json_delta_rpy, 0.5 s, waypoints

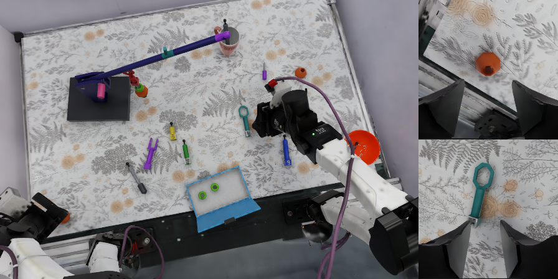R 293 -181 65, 55 36 -76, 22 -93 -28, 39. L 113 476 56, 28 22 -93, 63 -78 1, 64. Camera 116 9 883, 18 -3 -98, -18 -98 0

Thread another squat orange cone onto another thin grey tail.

{"right": {"position": {"x": -47.8, "y": -157.9, "z": -8.0}, "rotation": {"roll": -21.5, "pitch": 21.7, "yaw": -23.6}, "grip": 0.44}, "left": {"position": {"x": 1.9, "y": 3.5, "z": 2.5}, "rotation": {"roll": 1.2, "pitch": -0.7, "yaw": 0.0}}}
